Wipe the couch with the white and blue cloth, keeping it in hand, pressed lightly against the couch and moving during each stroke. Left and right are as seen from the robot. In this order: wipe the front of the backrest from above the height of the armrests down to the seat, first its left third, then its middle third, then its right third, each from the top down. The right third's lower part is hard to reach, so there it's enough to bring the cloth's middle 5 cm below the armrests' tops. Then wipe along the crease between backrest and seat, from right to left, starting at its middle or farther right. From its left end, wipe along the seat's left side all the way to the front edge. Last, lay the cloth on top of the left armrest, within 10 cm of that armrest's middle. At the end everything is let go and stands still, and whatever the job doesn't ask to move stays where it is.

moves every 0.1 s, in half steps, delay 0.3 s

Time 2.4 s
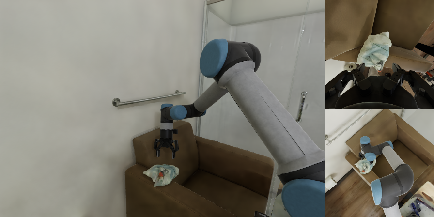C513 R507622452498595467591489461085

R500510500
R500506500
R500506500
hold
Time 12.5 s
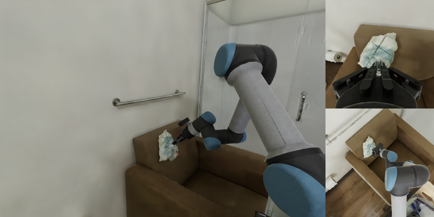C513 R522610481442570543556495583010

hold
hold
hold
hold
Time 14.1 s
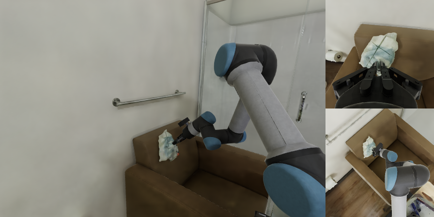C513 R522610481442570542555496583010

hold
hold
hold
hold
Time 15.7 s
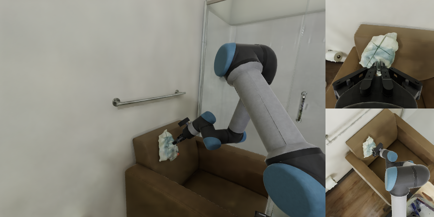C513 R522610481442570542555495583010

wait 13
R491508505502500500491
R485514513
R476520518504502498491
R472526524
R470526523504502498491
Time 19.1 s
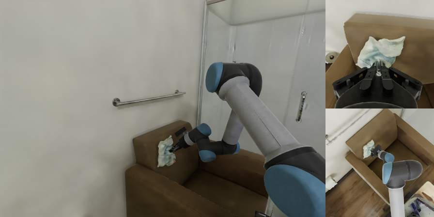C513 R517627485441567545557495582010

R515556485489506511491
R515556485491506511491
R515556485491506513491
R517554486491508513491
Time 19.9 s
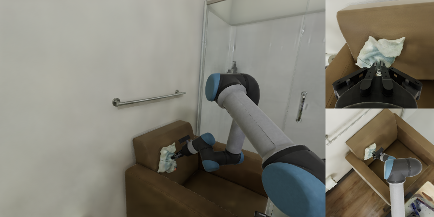C513 R520638482437565544561507579010

R513544489493506511491
R513544489493506511491
R513548489493506511491
R513550489493506513491
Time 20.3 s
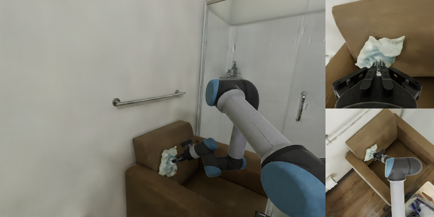C513 R522643481435562544563512577010

R513552489493506513491
R515554487491506513491
R515554487491506513491
R515554487491506513491
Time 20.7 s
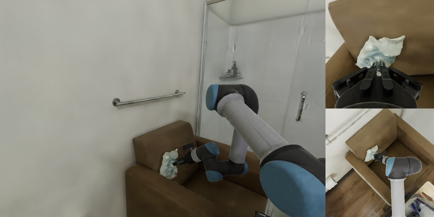C513 R523648480433560544564517575010

R513544489493504511491
R511544491493504511491
R511544491493506511491
R511548491493506511491
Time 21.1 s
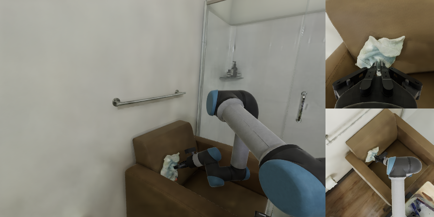C513 R525653478431558543565523573010

R511552491491506511491
R511554491491506513491
R511554489491506513491
R511554489491506513491
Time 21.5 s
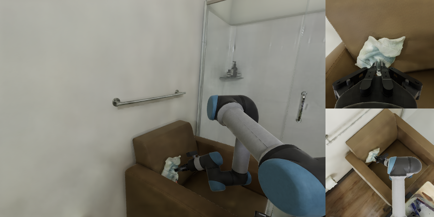C513 R526658478429555543565527571010

R511554489491506513491
R509546491493506509491
R507546493493506511491
R507546493491506511491
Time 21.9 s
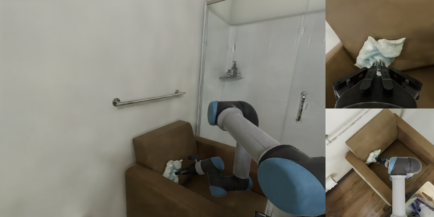C513 R527663477427553543565533568010

R507550493491506511491
R507552493489506513491
R507554493489506513491
R507556493489506513491
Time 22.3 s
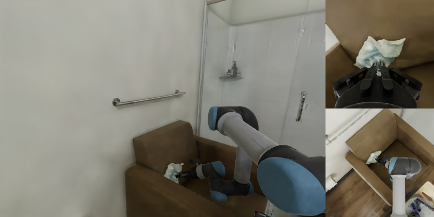C513 R528668476426551544565538566010

R507556493489506513491
R507552493491506513491
R507552493489506513491
R507552493489506513491
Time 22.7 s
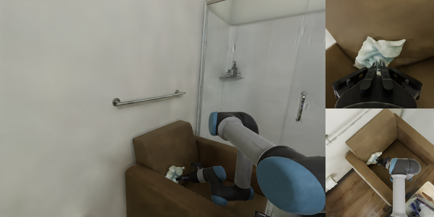C513 R528674476424548544564544563010

R507554495487506513491
R505554494485506515491
R505556494485506515491
R505556494485506515491
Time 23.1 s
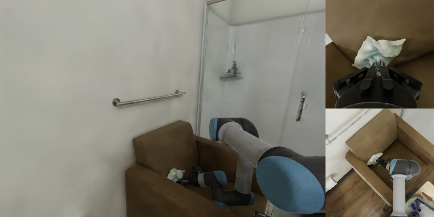C513 R529679475423546544563549560010

R505548494487506513491
R530500477497502494491
R556452459504498476491
R578406461512492459491
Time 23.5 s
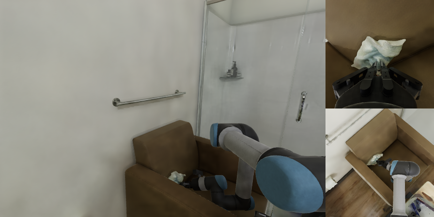C513 R529685475421544543561556555010

R593372468519488449491
R595352493521486444491
R593342512523484442491
R569378514518486453491
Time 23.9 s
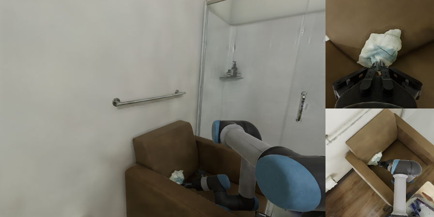C513 R535682472424549543565551556010

R561376532520486456491
R556374545522484456491
R550362565526480452491
R547350579533478451491
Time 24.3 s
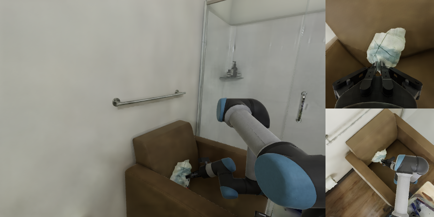C513 R545664473434561544570530564010

R538344590534478453491
R526380571527482466491
R517380574529482468491
R503376577522486478491
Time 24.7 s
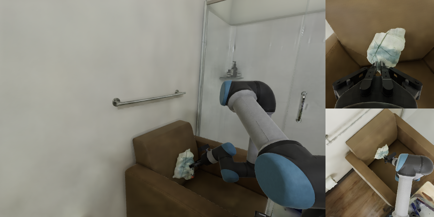C513 R551648480443567547569509572010

R494364588520488482491
R473352596513492487491
R475384576509496493491
R461380577504498496491
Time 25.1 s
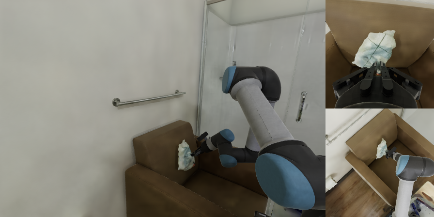C513 R554632490448569551563490577010

R458416562
R457442552
R458468544
R458484538
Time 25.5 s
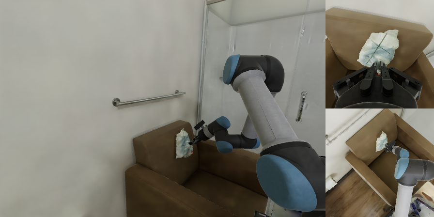C513 R551617500450568553561484578010

R461494535
R461502533
R461506531
R470508523
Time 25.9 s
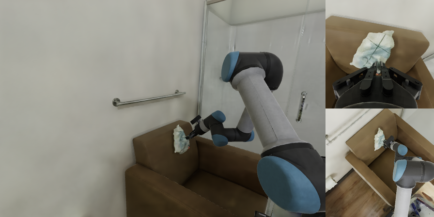C513 R546611506450568554561484578010

R476520516
R483532511
R487544507
R489550507
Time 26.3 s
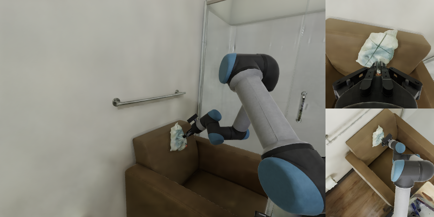C513 R541611510450568554561483578010

R489554507500500500491
R489554507
R489554507502500502491
R489552505
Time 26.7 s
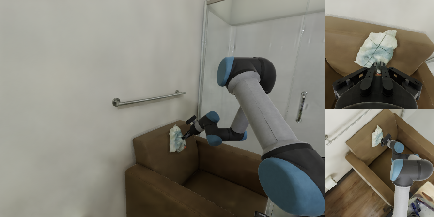C513 R540615511450568553561484578010

R496550502498502504491
R500550496495504506491
R505552490493504509491
R509554489491506509491
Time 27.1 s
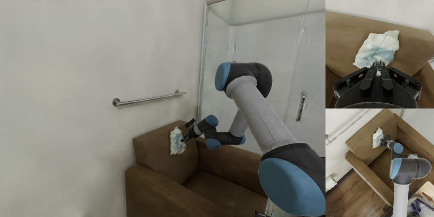C513 R539620512450567554561483578010

R511556487489506511491
R513556485489506511491
R513556485489506511491
R515556485489506511491
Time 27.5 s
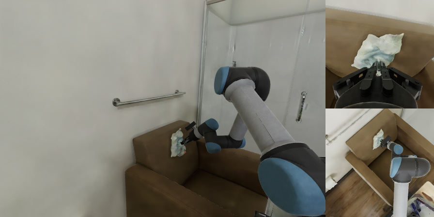C513 R539625511448567554563486577010

R515556485489506511491
R515556485489506513491
R515556485491506513491
R515556485491506513491
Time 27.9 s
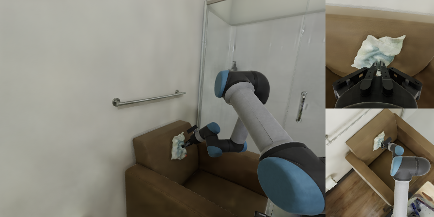C513 R541631510447566552565492576010

R515556485491506515491
R515556485491506515491
R516556483491506515491
R514556483491506513491
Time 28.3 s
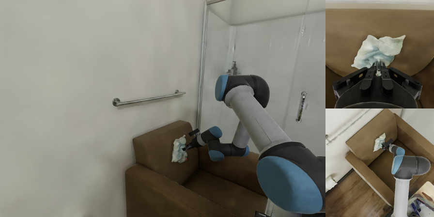C513 R542636509445565551567498574010

R511546487493506511491
R511546487493506511491
R511546487493506511491
R511550487491504513491
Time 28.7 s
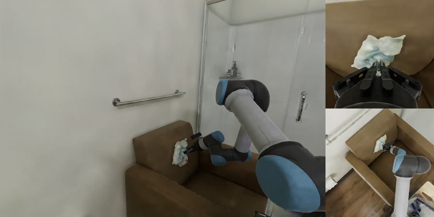C513 R544642507442564551569505573010

R511552487491504513491
R513554487491504515491
R513554485491506515491
R513556485491506515491
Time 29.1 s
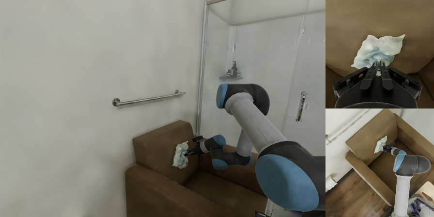C513 R546646506440562551570509571010

R513556485491506515491
R509544489493504511491
R509544489493504511491
R507546489493504511491
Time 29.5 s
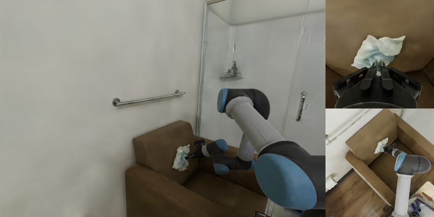C513 R547652505437560550571516569010

R509550489491504511491
R509552489491504513491
R509554489491504513491
R509554491491504515491
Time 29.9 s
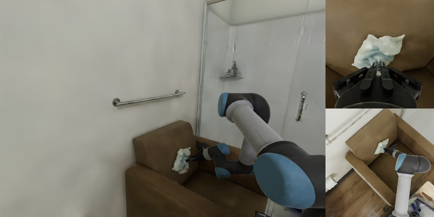C513 R548657504435558550571521567010

R509554491491504515491
R509556489491506515491
R509546491493504511491
R507546491493504511491
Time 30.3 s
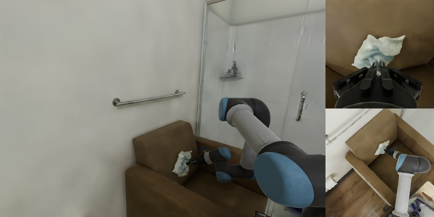C513 R549662503433556549571527565010

R507546493491504511491
R507550493491504513491
R507552493489504515491
R507554493489504515491
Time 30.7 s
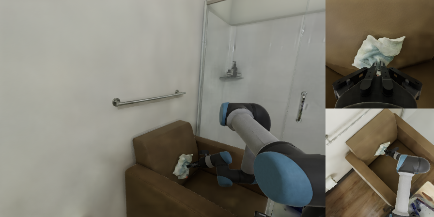C513 R550667502431554548570533563010

R505554492489504515491
R505554492491504515491
R505550492491504513491
R505542492491504511491
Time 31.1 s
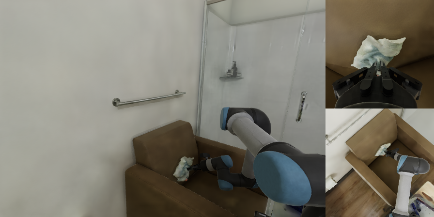C513 R551672502429552547569539561010

R503538492491504509491
R503536494491502509491
R503534494491502509491
R503534494491502509491
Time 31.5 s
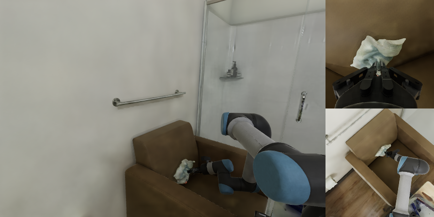C513 R551677501427549547568545559010

R503532494491502509491
R503530494491502507491
R503530494491502507491
R501528494493502507491
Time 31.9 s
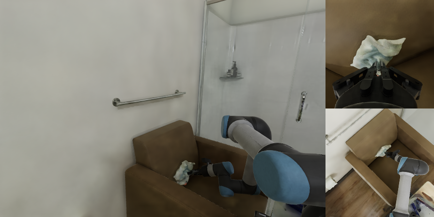C513 R552681501425548546566548557010

R501526494493502505491
R501524494493502505491
R501522494493502505491
R503520494493502505491
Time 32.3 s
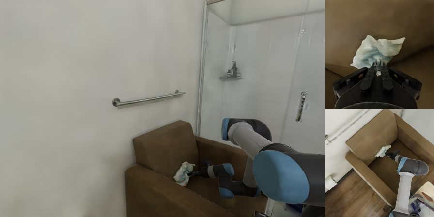C513 R552683501424547546565552555010

R502518496493502505491
R502518496494502503491
R500518496496502504491
R500518496
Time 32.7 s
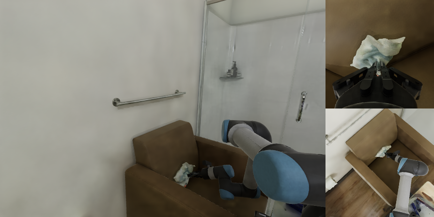C513 R552685501424546546565554554010

R501518494496500504491
R501516494
R501516494496500504491
R501516494494500503491
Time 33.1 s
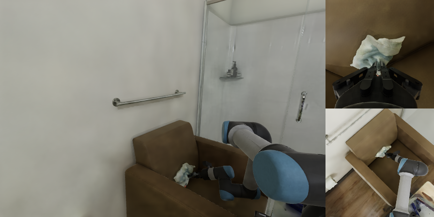C513 R552686501424546545564555553010

R500516496494502503491
R502516496494502503491
R502516496496502504491
R502514496
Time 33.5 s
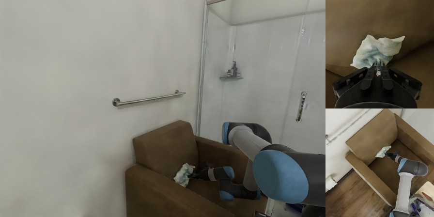C513 R552687501423545545564556553010

R501512494
R500510496
R500508496
R500508496
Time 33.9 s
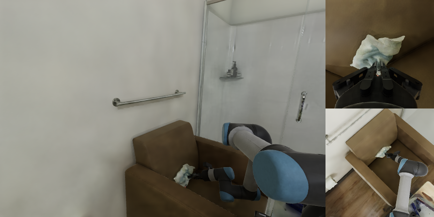C513 R552688501423545545563558552010

R500506496
R500504496
R500504496
hold
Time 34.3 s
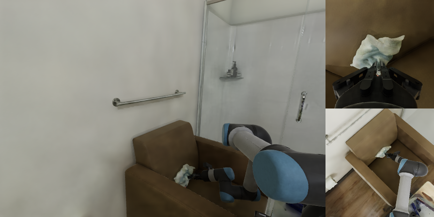C513 R552688501423545545563558551010

hold
hold
hold
hold
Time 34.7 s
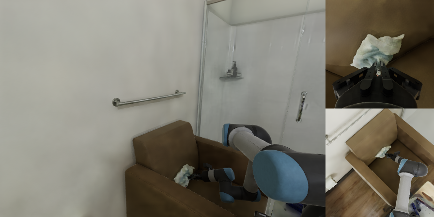C513 R552689500423545545563558551010

hold
hold
R524464484505496484491
R549428468511494471491
R575388473516490455491
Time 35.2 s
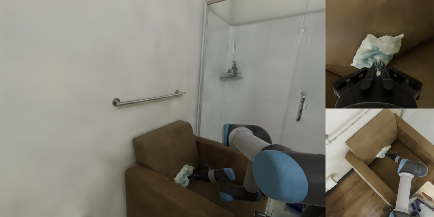C513 R552689500423545545563558551010

R592360482521488448491
R577382491518490457491
R577374513518488453491
R577368531520486452491
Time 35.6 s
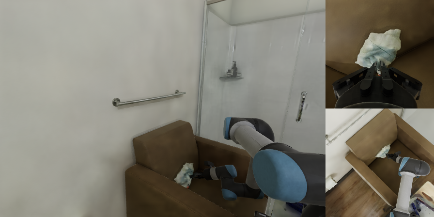C513 R557683497426551545567550554010

R577354555525484448491
R562382550520486458491
R559374562524486458491
R553368575526484458491
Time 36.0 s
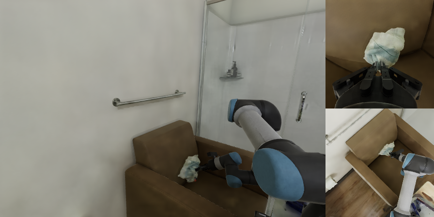C513 R566668498435560546573532561010

R552356591532480455491
R541382576525484464491
R532376585529482467491
R524368593533482467491
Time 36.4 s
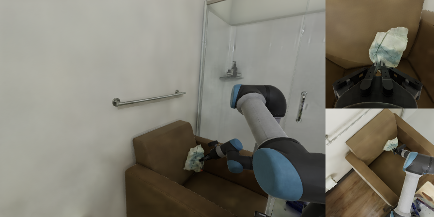C513 R573653505444567548572512568010

R512354606531484473491
R506380587524490480491
R498372590517492486491
R480366593511496491491
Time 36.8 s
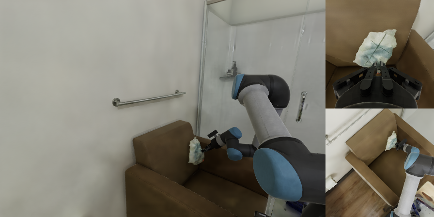C513 R578639515450569552567493573010

R463354599509498493491
R465380579506498497491
R462412565
R463444551
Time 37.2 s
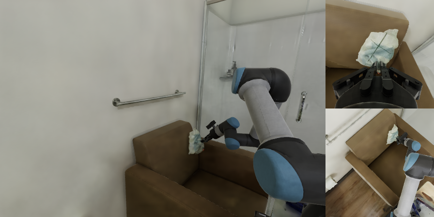C513 R578624526453568556564483575010

R462468543
R462480539
R461490537
R461496535
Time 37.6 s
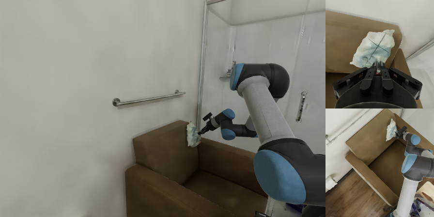C513 R573614534453567557563481575010

R459498534
R467500527
R476512520
R483524514
